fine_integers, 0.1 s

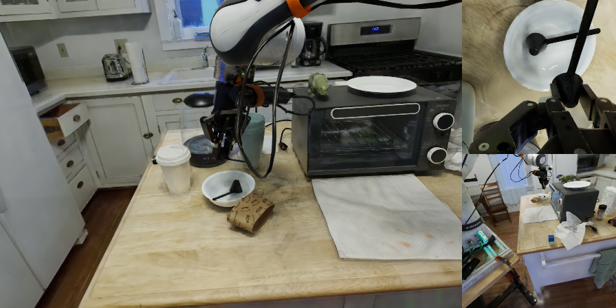R 786 131 131, 13 20 -97, -2 98 19, 28. Camera 298 471 424, 71 -53 -46, -63 -78 -7
78585,13119,13134,-101,29967,2962,2779

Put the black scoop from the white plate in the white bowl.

78752,13504,11408,-81,29972,2956,29
